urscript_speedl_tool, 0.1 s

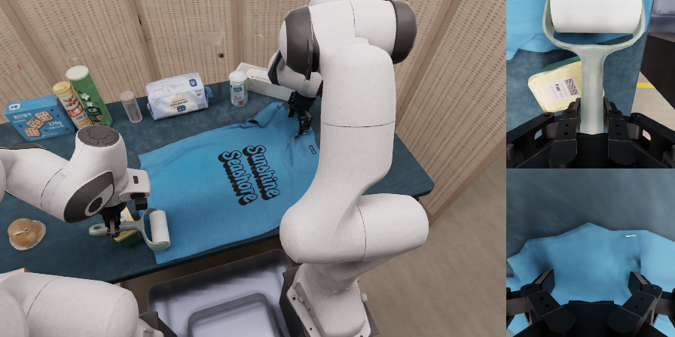R 149 850 836, -17 98 -6, 29 0 -96, 85. L -357 751 376, -23 97 -7, 30 0 -95, 24. Camera 861, 0 80 60, 100 0 0

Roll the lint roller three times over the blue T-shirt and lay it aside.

speedl(in_tool([0.000, 0.000, 0.000, 0.00, 0.00, 0.00]), a=5) # right
rq_move(0) # right
speedl(in_tool([0.000, 0.000, 0.000, 0.00, 0.00, 0.00]), a=5) # left
rq_move(254) # left
